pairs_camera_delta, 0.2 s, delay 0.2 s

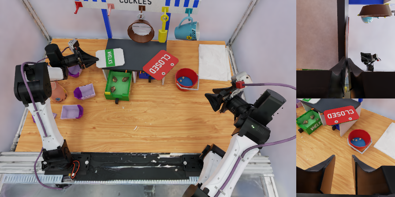R 241 -23 683, -53 -64 55, 84 -47 26, 33. L -262 -199 911, 91 -34 24, 6 -47 -88, 5. Camera 855, 2 -46 -89

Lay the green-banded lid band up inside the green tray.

R: position x=+0 y=+0 z=+0 rotation rx=+0.0 ry=-0.1 rz=-0.1 grip=+1 | L: position x=-6 y=-8 z=-27 rotation rx=-1.0 ry=-4.0 rz=-6.0 grip=-5
